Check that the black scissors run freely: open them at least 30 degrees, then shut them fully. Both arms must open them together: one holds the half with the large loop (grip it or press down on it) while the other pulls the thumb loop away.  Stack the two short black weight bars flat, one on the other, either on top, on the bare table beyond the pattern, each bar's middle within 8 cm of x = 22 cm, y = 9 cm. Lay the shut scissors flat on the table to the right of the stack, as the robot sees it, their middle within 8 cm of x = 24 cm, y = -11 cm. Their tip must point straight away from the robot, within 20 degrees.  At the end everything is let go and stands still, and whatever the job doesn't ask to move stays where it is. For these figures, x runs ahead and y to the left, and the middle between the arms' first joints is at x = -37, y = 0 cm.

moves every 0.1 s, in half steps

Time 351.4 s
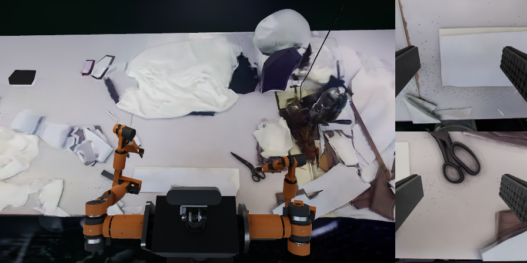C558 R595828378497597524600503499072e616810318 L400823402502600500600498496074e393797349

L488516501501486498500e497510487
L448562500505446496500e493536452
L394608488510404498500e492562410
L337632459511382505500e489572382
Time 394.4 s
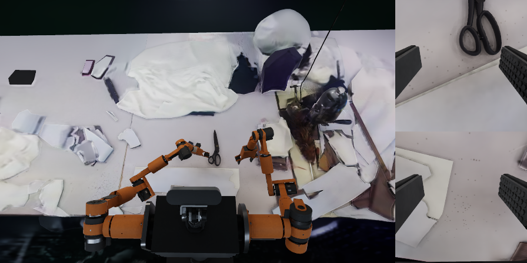C558 R570839396498600500598502520071e597802342 L505842413537591521588473462072e416795353

R561488446e547514470
R537494467501498498500e529510479
R514498487e511504492
R502500496
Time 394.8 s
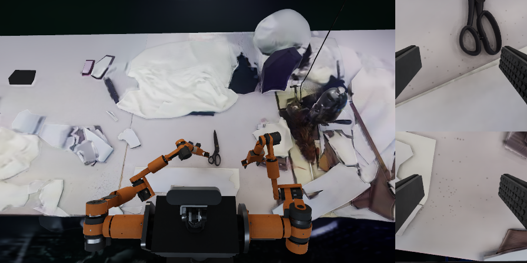C558 R577837390500600500598500521071e603804338 L505842413537591521588473462072e416795353

hold
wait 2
L500502496500502500500e501500498
L499508484501508503500e504506493
L499518468503518508500e506514483
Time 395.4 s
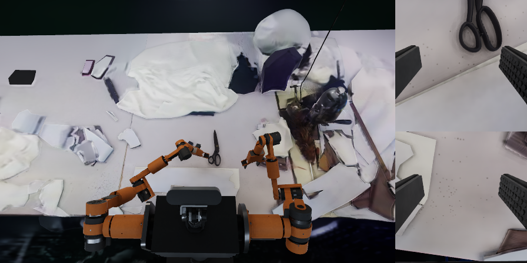C558 R577837390500600500598500521071e603804338 L504844411536591520587475457072e416796352

L498526452503524511500e508522475
L496530437505530512500e508528466
L494534427506536514500e511534456
L493534418506542514500e512536450
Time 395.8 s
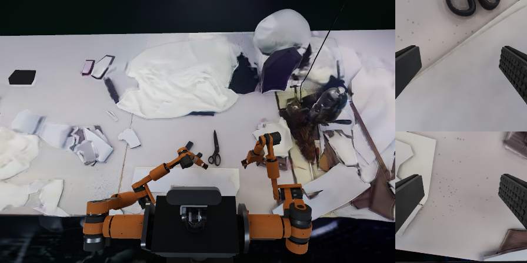C558 R577837390500600500598500521071e603804338 L503849400531594516578484439072e418801346

L492532410506544514500e513536444
L490532405506546514500e513536439
L488528400504548513500e513536435
L486522401503550513500e515534431
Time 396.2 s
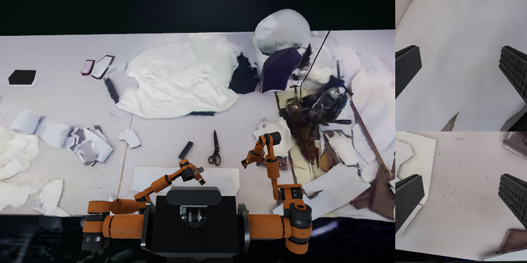C558 R577837390500600500598500521071e603804338 L500856377525596509547496412072e421810331

L484518400503548511500e516530429
L485514402502546510500e514528429
L485510407500544509500e515522431
L482504412501542507500e512520432
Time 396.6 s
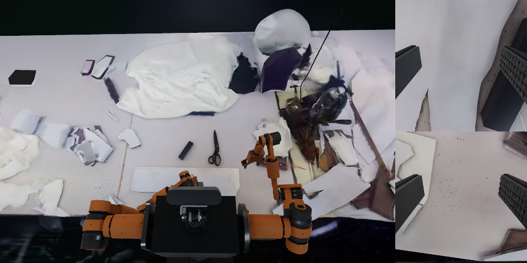C558 R577837390500600500598500521071e603804338 L496859357520598503513501401072e424815317

L484502422500538504500e511516438
L485500429498532504500e510512445
L486498439498528504500e509508453
L488498453499522502500e508506462
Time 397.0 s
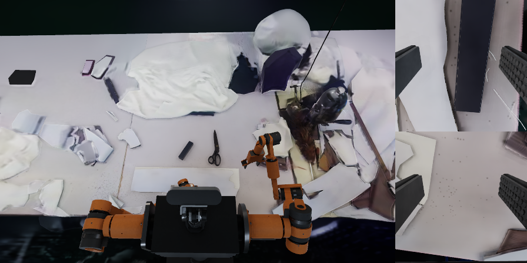C558 R577837390500600500598500521071e603804338 L493858343518598498488500401072e426818306

L492496467500516500500e506504471
L495498479499508502500e504502484
L499500493e503500495
hold
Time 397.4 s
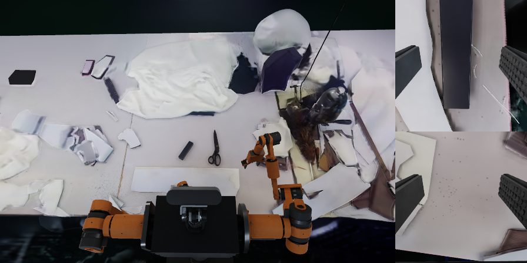C558 R577837390500600500598500521071e603804338 L492858339517598497483500401072e427818303

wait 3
L502510505
L503522508
L500516504
L499512502500500500492
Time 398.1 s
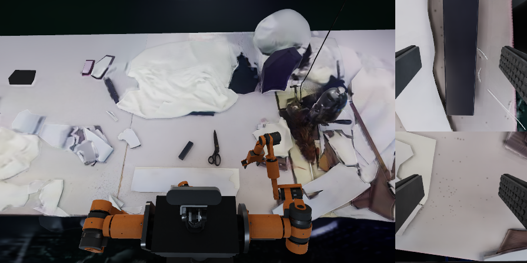C558 R577837390500600500598500521071e603804338 L493861340517598497483500401072e426818302

L500516500500500500492e500502482
L500516500500500500486e502502479
L499516497500498500492
L501514498
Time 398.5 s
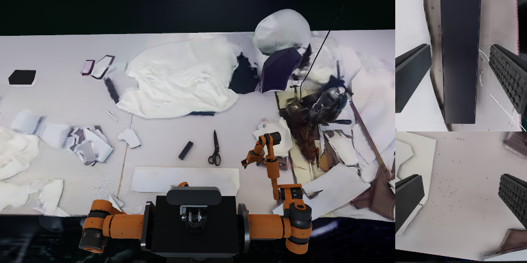C558 R577837390500600500598500521071e603804338 L493864340518598497483500401056e426819300

L498514499
L498508499500500500460
L500502500500500500460
L500500500500502500460
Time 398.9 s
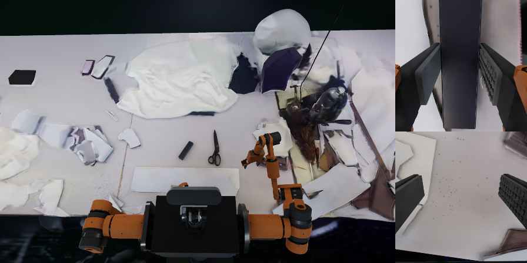C558 R577837390500600500598500521071e603804338 L493865340518598498484500401034e425819299

L500500500500502500467
L500500500500500500467
L500500500500500500467
L500488500
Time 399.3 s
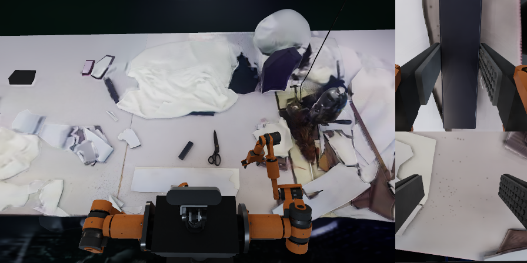C558 R577837390500600500598500521071e603804338 L492865340517598497483500401034e426819299

L500476500
L498474499
L504470502
L502470501e521494499
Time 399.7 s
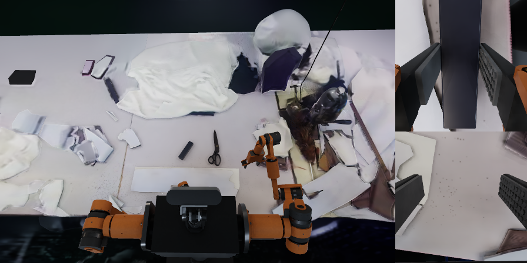C558 R577837390500600500598500521071e603804338 L491861339516599497483499401034e427818300

L502470501e521494499
L504470502
L504474502
L502474501
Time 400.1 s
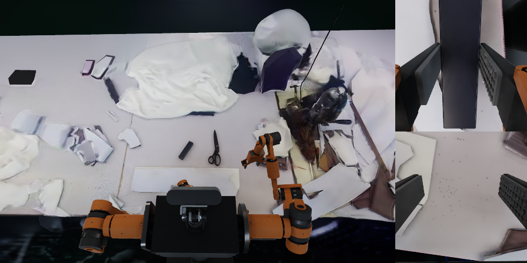C558 R577837390500600500598500521071e603804338 L492855340516599497483499402034e431817301

L502472501
L504470502
L504470502
L502470501
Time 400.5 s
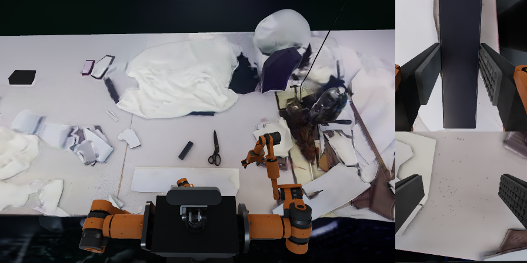C558 R577837390500600500598500521071e603804338 L492849339516599497483499402034e434816302

L502474501
L502474501
L502472501e507494522
L504470502e507492526
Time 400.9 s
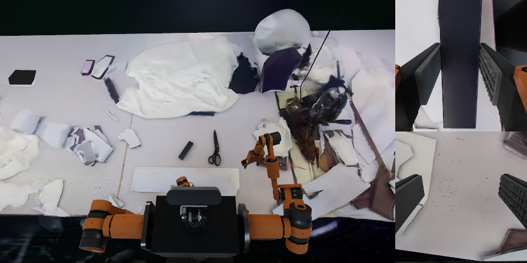C558 R577837390500600500598500521071e603804338 L491843340516599497484500401034e437814306

L501470503
L501470503
L502474501
L504486502
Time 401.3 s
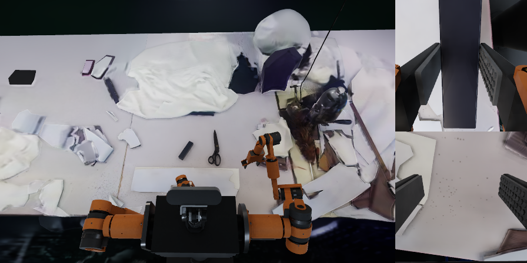C558 R577837390500600500598500521071e603804338 L491838340516599497483500401034e440813308

L504496502
hold
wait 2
L503502508500496500490e499498506
L504512531501490503490e493496523
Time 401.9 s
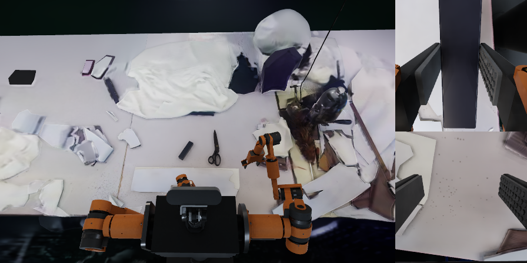C558 R577837390500600500598500521071e603804338 L492838342516599497485500401034e439812310

L507526566504480506490e488492545
L505538599506470510490e480486566
L501544626506462510490e475478584
L491546648504454509490e472470594
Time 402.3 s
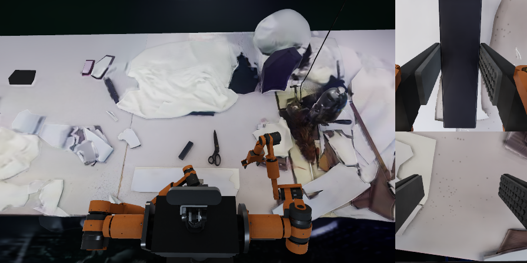C558 R577837390500600500598500521071e603804338 L493846360510599503506502400034e436810322

L479544664504448506490e469460601
L468538677504442505490e466452602
L458528683504438500490e467444600
L452514678503438495490e466440593
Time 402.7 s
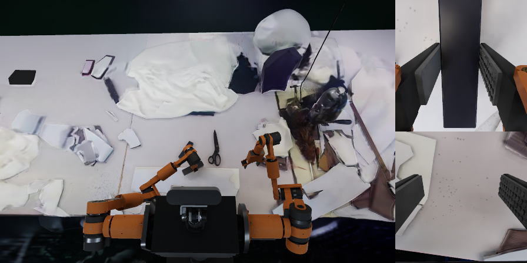C558 R577837390500600500598500521071e603804338 L488855397505600508548505413034e429800343

L445502665505440491490e467438582
L446490645505444489490e472442569
L451486621503452490490e478446556
L463484589502464492490e485456542
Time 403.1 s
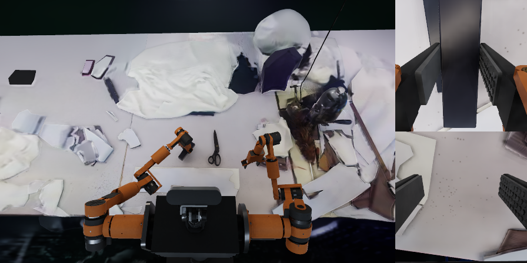C558 R577837390500600500598500521071e603804338 L477855428507599513581502441034e423788358

L478488552501480494490e490474524
L492494520501494498490e495490509
L498498504
hold
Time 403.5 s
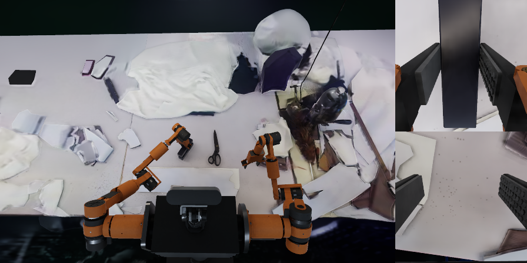C558 R577837390500600500598500521071e603804338 L474853434508599514586500448034e422784361

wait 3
L499510502
L499520502
L500524500
L500522500e482496509
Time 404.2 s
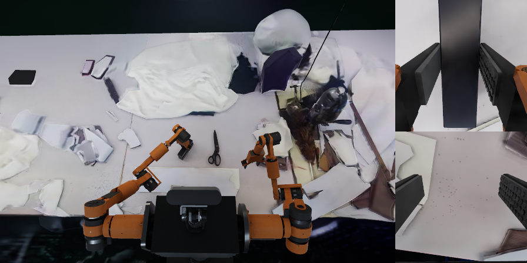C558 R577837390500600500598500521071e603804338 L474856435508599514586500449034e422785361

L500514500e478492513
L497508501
L497506501
L500506500
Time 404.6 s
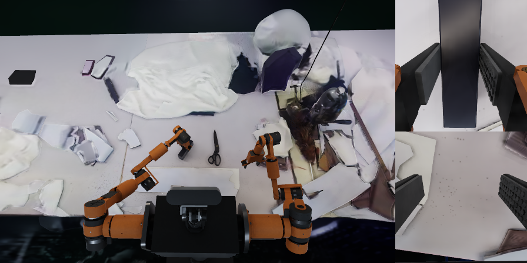C558 R577837390500600500598500521071e603804338 L474859434508599514586500448034e419784363

L500506500
L500504500500500500517e486492509
L498502499500500500517e486492509
L497500501500500500516
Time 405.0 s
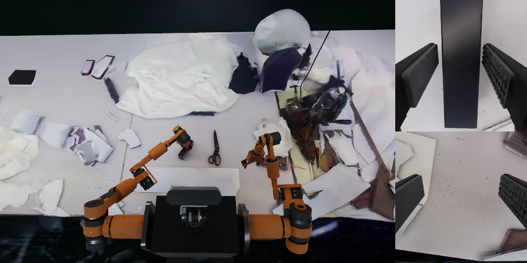C558 R577837390500600500598500521071e603804338 L475858435509598516586501448044e418783364

L498502499498500499506
hold
hold
hold
L500490500500500500507
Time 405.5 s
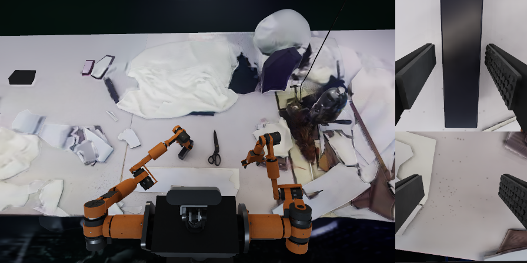C558 R577837390500600500598500521071e603804338 L474858435509598515586500448050e418783364

L500476500500500500507
L500480500500500500506
L500480500500500500519
L500476500500500500518e483484516
